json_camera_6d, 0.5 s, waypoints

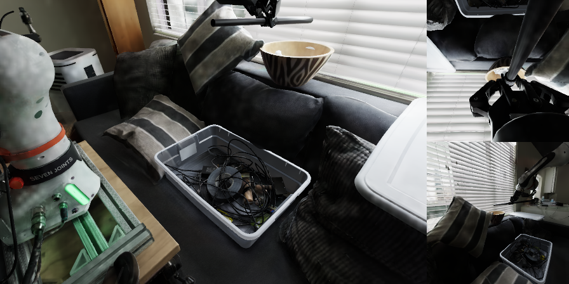R 179 -397 709, 46 40 79, -66 -44 61, 33. Camera 441, -6 -79 -62
{"arm": {"position": [0.179, -0.397, 0.709], "rotation": [-0.590, 0.805, -0.059, -0.660, -0.439, 0.609], "gripper": 0.033}}

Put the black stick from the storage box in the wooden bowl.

{"arm": {"position": [0.206, -0.418, 0.723], "rotation": [-0.461, 0.880, -0.116, -0.788, -0.346, 0.508], "gripper": 0.000}}
